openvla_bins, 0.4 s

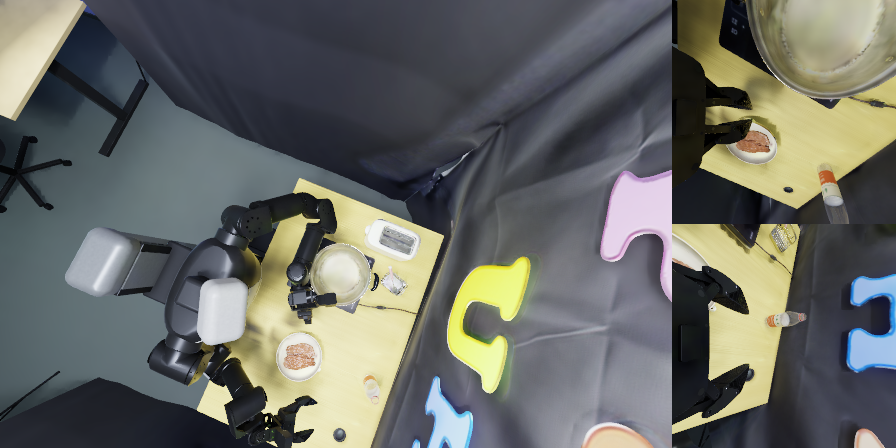R -74 749 1109, 79 22 57, -14 97 -18, 92. L -117 406 1238, 5 55 83, 12 83 -55, 18. Camera 1446, 0 -15 -99

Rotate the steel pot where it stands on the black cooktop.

128 128 128 128 128 128 255 142 95 125 133 128 106 68
